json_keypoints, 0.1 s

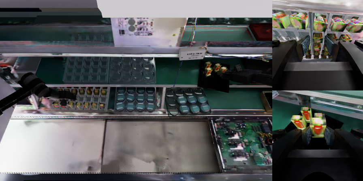R 677 -554 231, 69 25 -68, 35 -94 0, 31. L 593 346 72, 42 2 -91, -4 100 0, 41. Camera 58 -63 1016, 53 0 -85, 0 -100 0
{"right": {"points": [594.4, -584.3, 311.9, 668.3, -530.0, 230.5, 685.9, -577.4, 230.6]}, "left": {"points": [542.5, 343.4, 180.8, 591.8, 376.0, 72.0, 594.2, 315.1, 71.9]}}

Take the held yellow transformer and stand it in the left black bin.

{"right": {"points": [597.3, -583.3, 302.1, 671.5, -530.2, 220.6, 688.2, -575.0, 220.6]}, "left": {"points": [543.9, 343.7, 175.9, 593.9, 376.6, 67.2, 595.7, 313.6, 67.3]}}
